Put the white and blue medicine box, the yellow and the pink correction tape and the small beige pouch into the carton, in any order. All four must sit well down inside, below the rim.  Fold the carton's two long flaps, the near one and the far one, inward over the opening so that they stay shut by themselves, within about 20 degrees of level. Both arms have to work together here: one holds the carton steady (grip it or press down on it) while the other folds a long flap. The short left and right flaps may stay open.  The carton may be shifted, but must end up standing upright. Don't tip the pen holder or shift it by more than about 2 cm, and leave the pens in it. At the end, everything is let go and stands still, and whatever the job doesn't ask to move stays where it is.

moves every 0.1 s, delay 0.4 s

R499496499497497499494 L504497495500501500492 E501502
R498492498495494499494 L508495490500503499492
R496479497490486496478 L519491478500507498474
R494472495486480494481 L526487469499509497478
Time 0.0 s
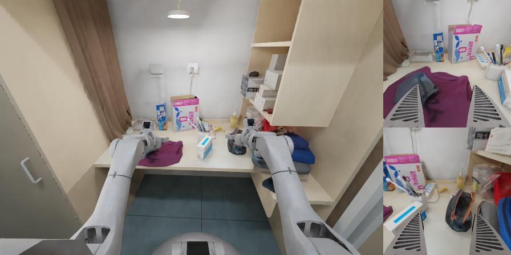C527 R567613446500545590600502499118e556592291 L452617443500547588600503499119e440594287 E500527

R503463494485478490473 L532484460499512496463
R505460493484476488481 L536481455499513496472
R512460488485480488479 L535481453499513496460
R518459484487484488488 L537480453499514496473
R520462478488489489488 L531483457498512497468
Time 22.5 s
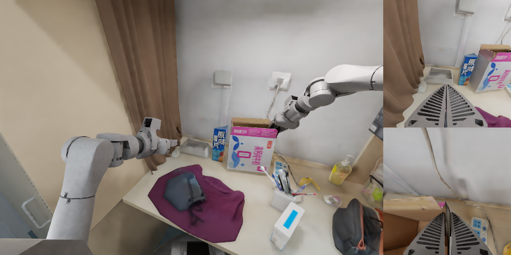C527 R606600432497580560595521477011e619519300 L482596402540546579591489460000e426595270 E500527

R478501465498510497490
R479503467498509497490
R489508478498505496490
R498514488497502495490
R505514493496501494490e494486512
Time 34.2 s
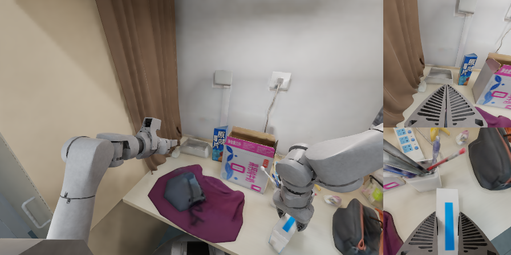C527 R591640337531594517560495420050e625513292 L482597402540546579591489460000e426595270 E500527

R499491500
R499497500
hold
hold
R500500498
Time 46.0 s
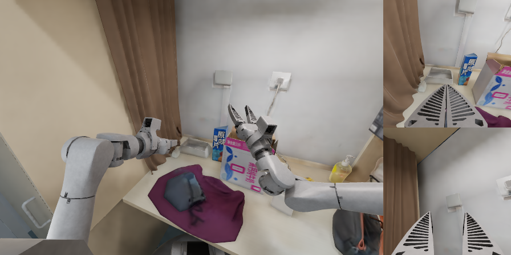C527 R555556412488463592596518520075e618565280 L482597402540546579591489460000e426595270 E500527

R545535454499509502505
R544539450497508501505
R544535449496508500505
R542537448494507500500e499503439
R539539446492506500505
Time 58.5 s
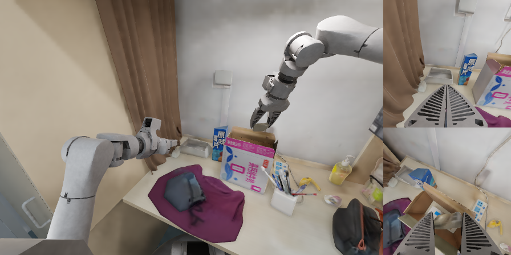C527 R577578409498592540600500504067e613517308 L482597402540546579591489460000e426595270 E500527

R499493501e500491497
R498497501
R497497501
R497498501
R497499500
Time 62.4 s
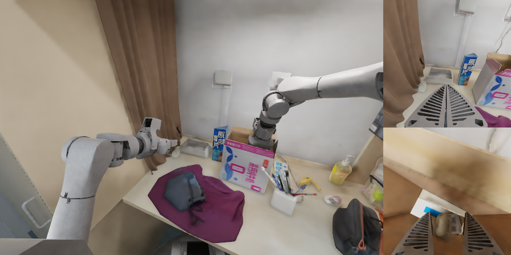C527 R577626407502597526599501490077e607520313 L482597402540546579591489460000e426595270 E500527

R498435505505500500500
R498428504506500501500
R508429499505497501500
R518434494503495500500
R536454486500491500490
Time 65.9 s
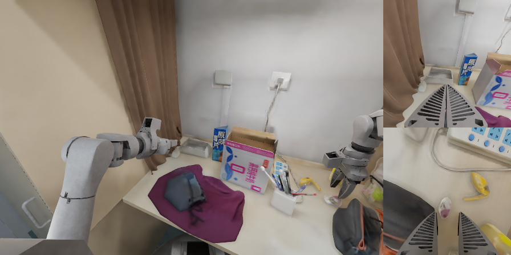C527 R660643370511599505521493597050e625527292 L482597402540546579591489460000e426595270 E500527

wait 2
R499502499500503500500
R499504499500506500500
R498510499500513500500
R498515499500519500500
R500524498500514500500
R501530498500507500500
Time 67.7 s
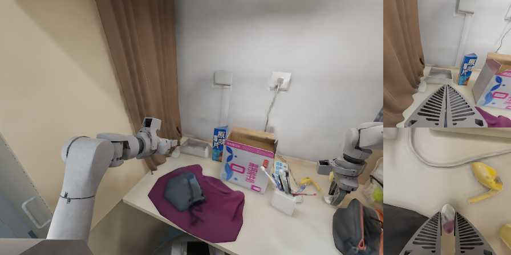C527 R660657369511599502543494590031e620537297 L482597402540546579591489460000e426595270 E500527

R498466502
R497451504501500500490
R483442512502498502490e511469487
R472439518502496502490e508472489
R464441520502495503490
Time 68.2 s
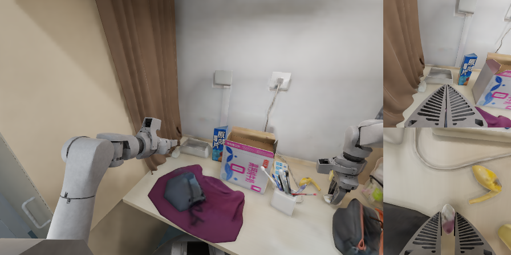C527 R659653369511599501542495591031e622533296 L482597402540546579591489460000e426595270 E500527

R461441521502494503490
R460440522502494503490
R461441521501494503490
R459442521501494503490
R457444521501494503490
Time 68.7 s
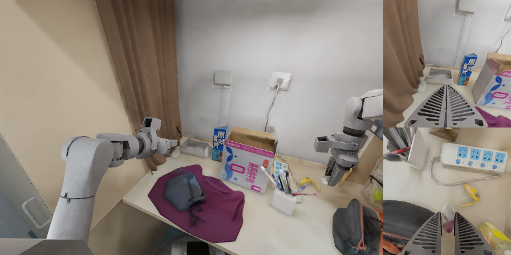C527 R646627373507600502536496593031e625519292 L482597402540546579591489460000e426595270 E500527

R453447522501496504490
R451450523501497505490e481472518
R449456523501499505490e478474520
R447457525502500504490
R441468525501504506490
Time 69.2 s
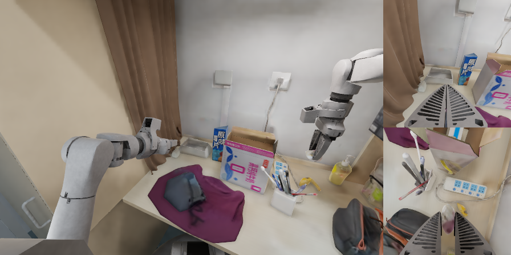C527 R625599382501600502526497597030e621507296 L482597402540546579591489460000e426595270 E500527

R439475526501506506490
R439487526501509506490
R435496526502512507490
R442502523502512507490
R446502520502511506490
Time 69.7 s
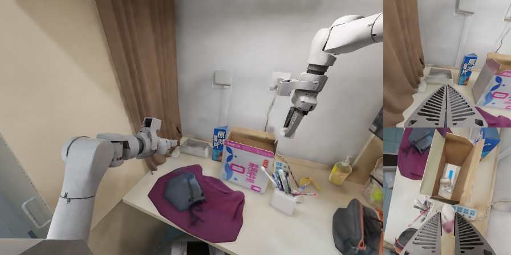C527 R596579394489599504528499596030e610497306 L482597402540546579591489460000e426595270 E500527

R463503515501508504490
R477503508500505502490
R490502504500503501490
R496501501
hold
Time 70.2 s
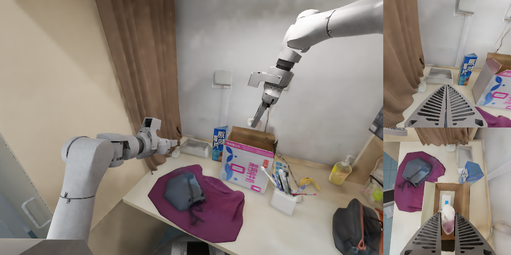C527 R567576407479597511544499590030e597497315 L482597402540546579591489460000e426595270 E500527

hold
R497509502499501499490
R496517503498501497490
R493534503496500493490
R491548504495500491490
R494557501496500493490
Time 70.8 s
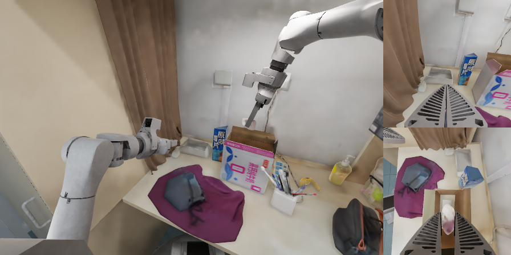C527 R562577409478597512547500588030e593498318 L482597402540546579591489460000e426595270 E500527

R498559499497500495490
R501558498498500497490
R499557498498500498490
R499551498
R498545498499499499490
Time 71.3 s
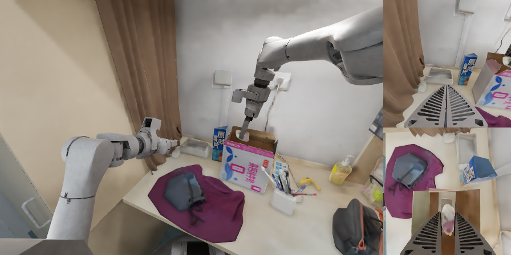C527 R559597411488599507548500588030e583509324 L482597402540546579591489460000e426595270 E500527

R499535498
R498528499
R499522500
R499519500
R500510500500500499514
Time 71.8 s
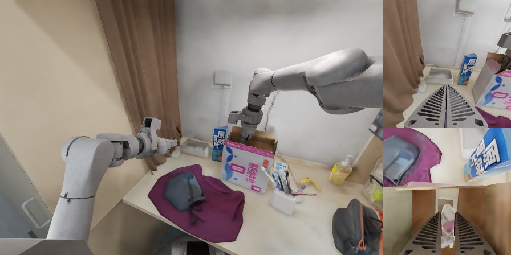C527 R560621411491599505548500588030e579524326 L482597402540546579591489460000e426595270 E500527

R500504500500500499512
R501501501500500500508
R502500500
hold
hold
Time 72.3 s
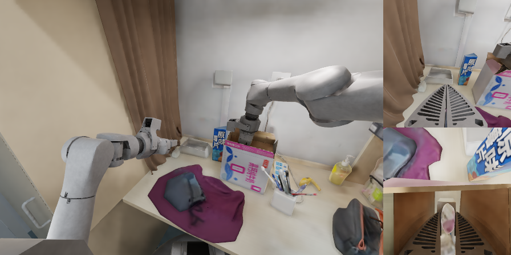C527 R559630411491599505548500588033e577530326 L482597402540546579591489460000e426595270 E500527

R502498502
R501498502
R501499502
hold
R498501499
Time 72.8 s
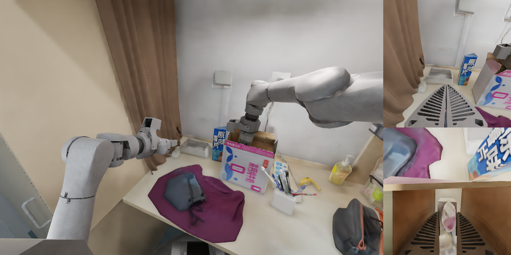C527 R559630410491599504548501587040e577531326 L482597402540546579591489460000e426595270 E500527

R499501498
R499501498
hold
hold
hold
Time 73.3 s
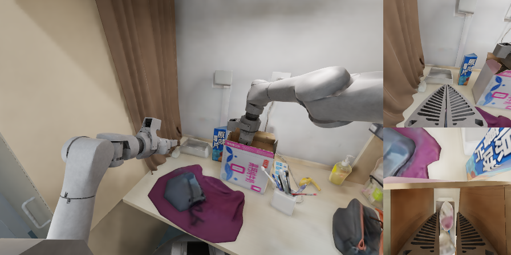C527 R559630411491599505548500587040e577530326 L482597402540546579591489460000e426595270 E500527

R500492501
R500484501
R500466500501500502500
R501451499502500503500e522462497
R502437502503500503500
R504432503502500503500
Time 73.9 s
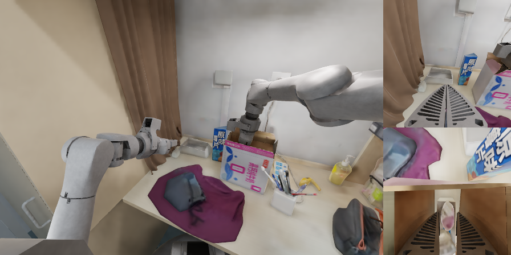C527 R559628411491599505548500588040e578528326 L482597402540546579591489460000e426595270 E500527

R508431501502503504500
R515433500503506503500
R535447496504515504506
R550461493505522505506
R563479491505527504507
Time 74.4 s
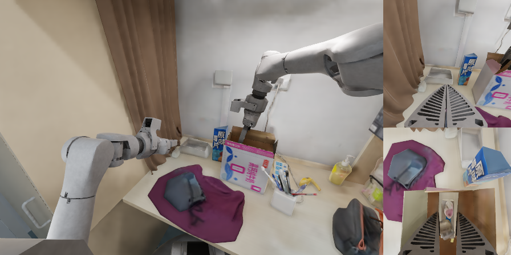C527 R558601411485599507548501588040e587512323 L482597402540546579591489460000e426595270 E500527

R566490490505529504505
R568498488504530503507
R568500488504530503506
R560506488503528502506
R553510489503526501500
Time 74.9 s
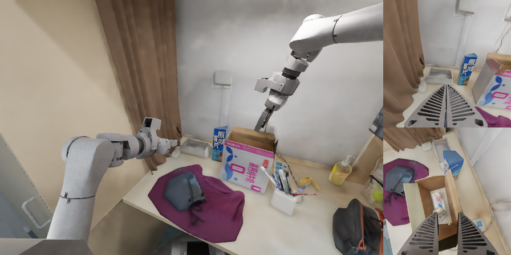C527 R580582409484596521574498567047e603500313 L482597402540546579591489460000e426595270 E500527

R544517489501523501505
R540521488500522501500
R536523490500522500500
R535525491500522500500
R534530494501524500500
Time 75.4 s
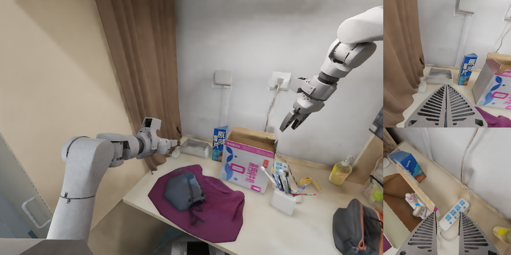C527 R610582407494593535597497523055e617505301 L482597402540546579591489460000e426595270 E500527

R536537493501527500500
R534547493500529500500
R530553493500531501500
R527558493500532501500
R525561492499532501500
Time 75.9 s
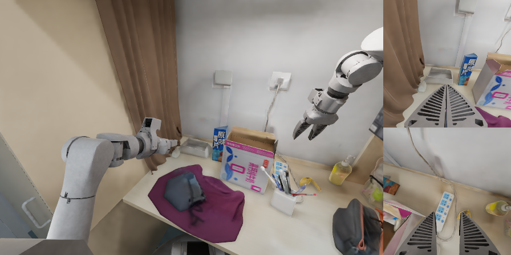C527 R629593404509593537598498481057e622514296 L482597402540546579591489460000e426595270 E500527

R523565493498531501500
R524567493499530500500
R519565494499520499500
R514562496498511500500
R506545499499505501500
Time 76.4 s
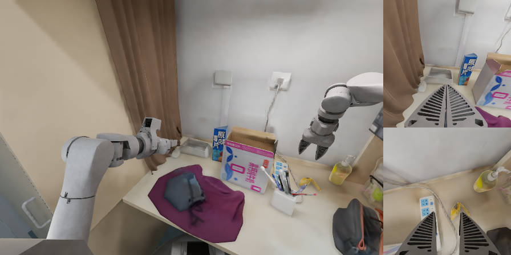C527 R642615402524592530576501435057e623523295 L482597402540546579591489460000e426595270 E500527

R500531497
R497516498
R497508498e497509500
R496504499e498506500
R502506493
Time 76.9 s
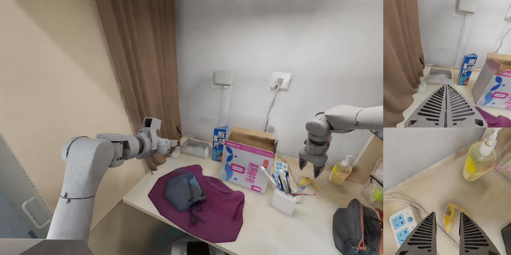C527 R653643402532593520551501414057e614538304 L482597402540546579591489460000e426595270 E500527

R502504495
R501504495
R499502498
hold
hold
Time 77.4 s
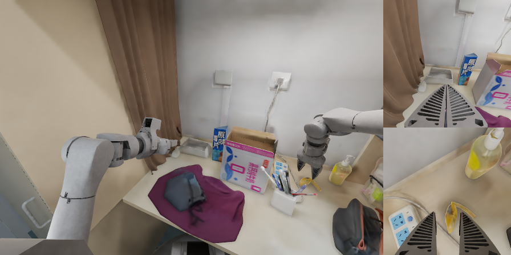C527 R652645402531593521551502414057e613541304 L482597402540546579591489460000e426595270 E500527

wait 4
R501505500500501499500
R502511499500503499500
R502518500
R499522500
R496520500
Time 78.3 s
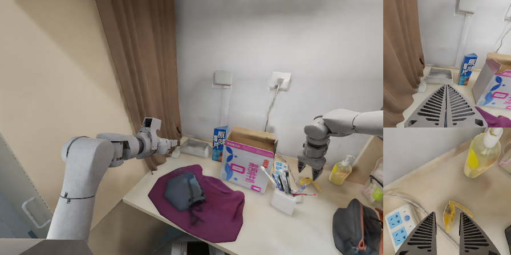C527 R652646401531593520552501414057e613541304 L482597402540546579591489460000e426595270 E500527

R496517500e484520505
R496510501500501501463e487515504
R501511491498501500463
R498503498499500501482
R498501499499500501489
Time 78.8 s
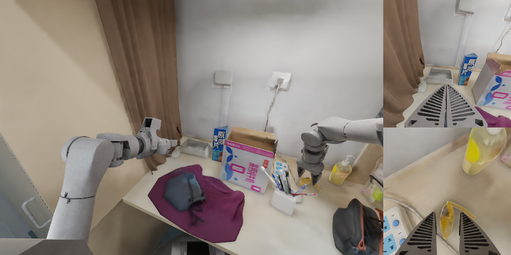C527 R653654402533592520549501413057e609547306 L482597402540546579591489460000e426595270 E500527

R497502500500500501489
R496502500500500501489
R497494500
R497487500
R498468502500499500490
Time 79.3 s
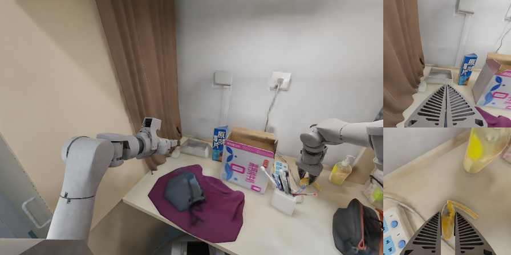C527 R654656401533593518549500413031e606550307 L482597402540546579591489460000e426595270 E500527

R500453503
R493443506502494500490
R486439508501490501490
R480436508500487501490
R475435509500485501490
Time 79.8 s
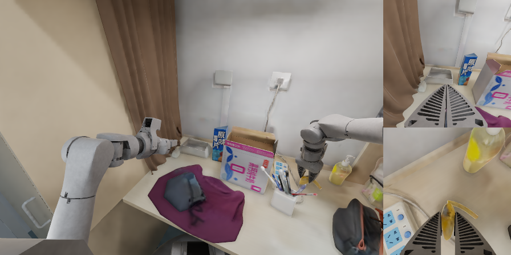C527 R651649400531593517550499413031e611545305 L482596402540546579591489460000e426595270 E500527

R472434510501484501490
R472434509501484501490
R470436509500483500490
R467436510500483501490
R460436511501483501490
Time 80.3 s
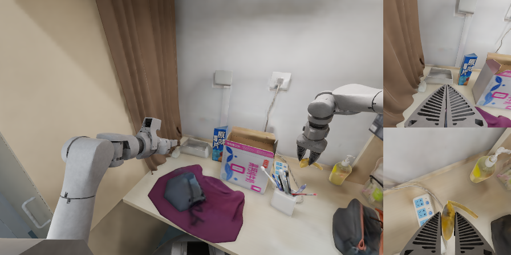C527 R640621402526594523567500426031e619530300 L482596402540546579591489460000e426595270 E500527

R458441508500483501490
R450448507500482501490
R446456506500482500490
R440471502499483500490
R436482501499484501490
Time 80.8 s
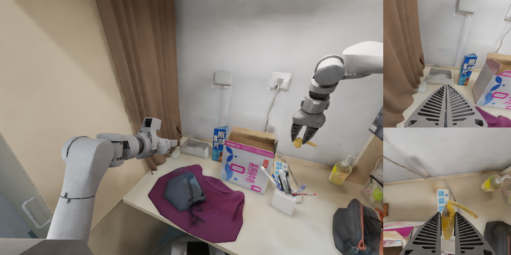C527 R622593404517595527586500449031e619514301 L482596402540546579591489460000e426595270 E500527

R441490499499486501490
R444492499499488501490e482479510
R459494500499492500490e484478508
R473489504501494500490
R487493504
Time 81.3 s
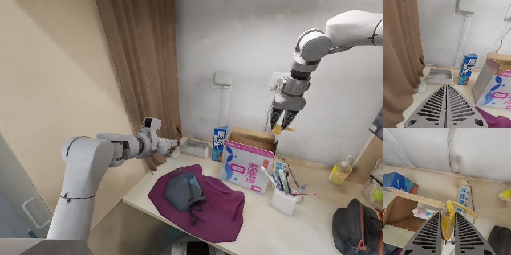C527 R593578405507595529597500476031e613504306 L482596402540546579591489460000e426595270 E500527

R496496502
R499496502
R499496502
R499496502
R499496502
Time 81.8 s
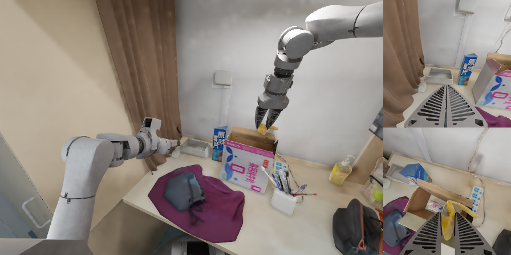C527 R578578404503596528599501486031e608498309 L482596402540546579591489460000e426595270 E500527

R500497502
R500498502
Re497495501
hold
hold
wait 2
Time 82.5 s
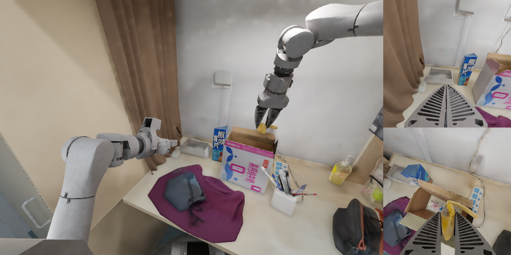C527 R577577405503596528599501487031e608498309 L482596402540546579591489460000e426595270 E500527

R500509500498501500490
R500517501
R497535500495500501490
R499549501493500500490e484514517
R499556499494499500490e486518515
R498554500496499500490
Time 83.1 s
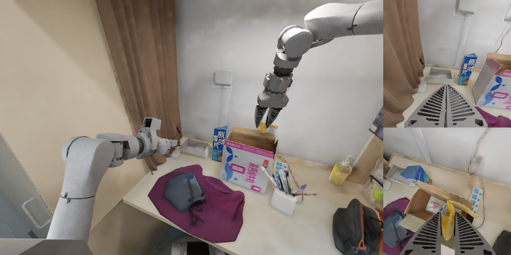C527 R577577405503596528599501486031e606498310 L482596402540546579591489460000e426595270 E500527

R499555499497500500490
R498555499497500500490
R498548498
R499542498
R499533499
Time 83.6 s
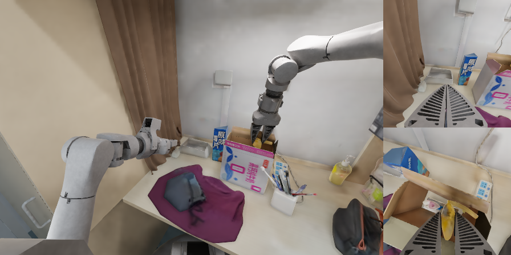C527 R577601406502598521599500487031e602506315 L482596402540546579591489460000e426595270 E500527

R498528499e498523503
R498522499e498521502
R504522496
R503513498499501500514
R500505500499500500512
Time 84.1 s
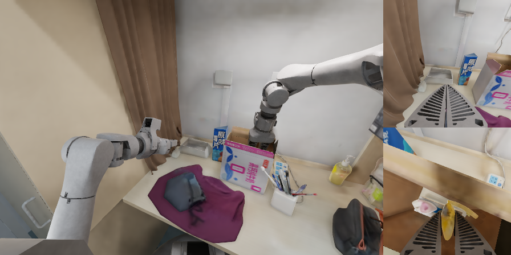C527 R577620406502598519599500486031e600515317 L482596402540546579591489460000e426595270 E500527

R498502500500500500508
R497502499
hold
hold
hold
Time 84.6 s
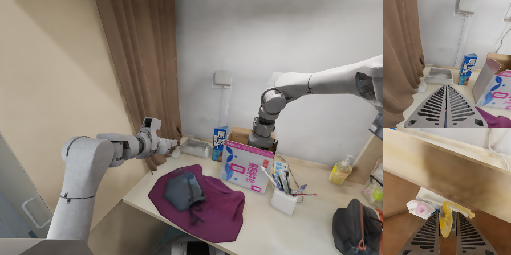C527 R577626406502598518599500486040e600521318 L482596402540546579591489460000e426595270 E500527

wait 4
R500494500 L509501498
R500487500 L517502495501501501500
R500470500502500500500 L537503490501502503500
R500457499 L551504487501502504500
R501444502504500500500 L560504483501504504500
R501437502505499499500 L563505482501504504500
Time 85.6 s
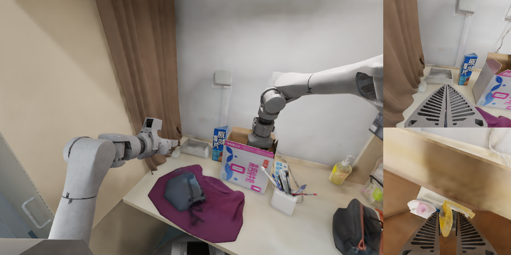C527 R577625406502598518599500486040e601520317 L484597402540546579591490460000e428595270 E500527

R505435502505501499500 L563503479502506504500
R509435501506503500500 L564501477501508503500
R523451497507510499505 L557498479501508502500
R535465496507516498505 L553496479501509501500
R542483495507519498506e522484472 L537498485501507501500
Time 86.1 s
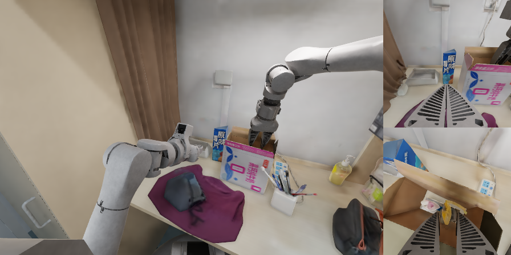C527 R577601406503597523599500486040e606509313 L514599393542548577588498453000e438597272 E500527

R544496495507520499505e520488473 L522499491501504501500
R530495498506515500500 L509499497
R519496499503510500500 L502498501
R509499499501505500500 L500499502
R503500499e500495498 L500499502
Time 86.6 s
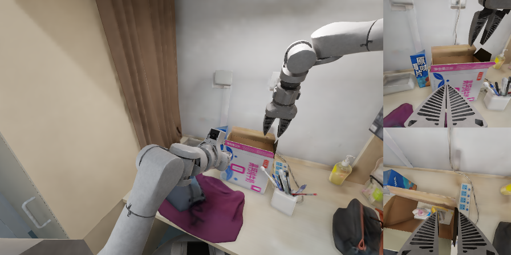C527 R593586403514594531593499463046e615500302 L540599382552548571581501441000e445597275 E500527

Re499494499
R498497502
R498498502
hold
hold
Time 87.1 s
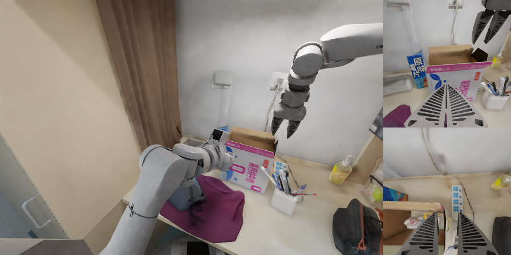C527 R600585402518593533588500452047e618498297 L541599381552548571580502440000e446596276 E500527

hold
hold
hold
hold
hold
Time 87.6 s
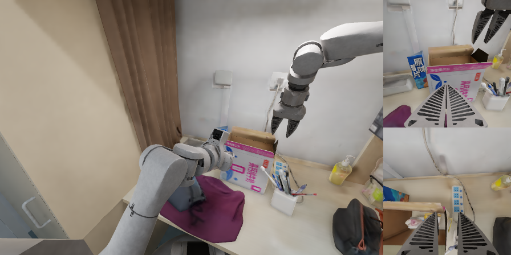C527 R600585402518593533588500452047e618497297 L541599382552548571580502440000e446596276 E500527

R499509500
R498517501
R499532501500499499500
R500543501
R500547499
R501546498
R502537498
R502528498
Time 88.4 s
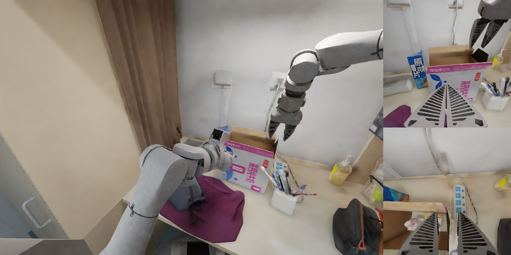C527 R599592403517592534588501452047e618500298 L541599382552548571580502440000e446596276 E500527

R501516499500499499460
R501507499500500499460
R501503499500500500472
R502503499499500500490
R501503499499500500490
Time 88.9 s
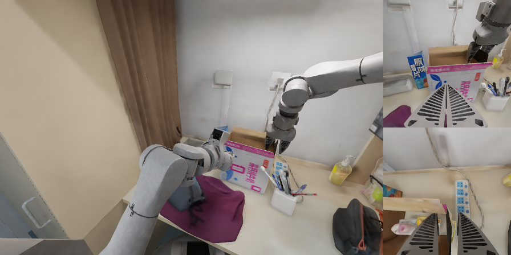C527 R599609403517592534588501452037e618506300 L541599382552548571580502440000e446596276 E500527

R501503498499500499490
R501502498 L503500507
R501502498 L507500515
R501503498 L514495528
R501502498 L520491538500499500500
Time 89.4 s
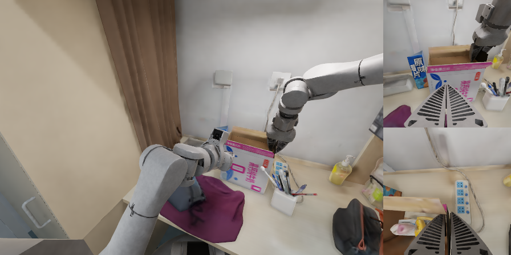C527 R599609404518592534588501452010e618506300 L541599382552548571580502440000e447596277 E500527

R501502498e500495499 L520486538e512480537
R501502498e500495499 L519484533e508479535
R501502498 L514491531
R502502497 L514498526
R502502497 L512505517
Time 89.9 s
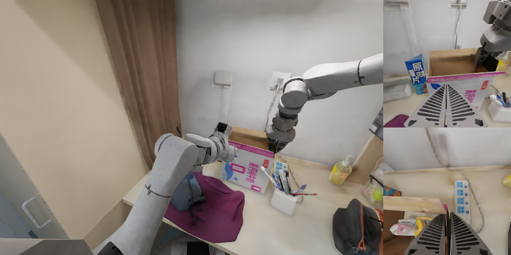C527 R599609404518592534588500452010e618506301 L547598394551548571581502441000e451592285 E500527

R502502498 L508507511
R502502498 L505510507
R502502497 L503511504
R502502497 L501510502
R503502497 L500509501e492499503
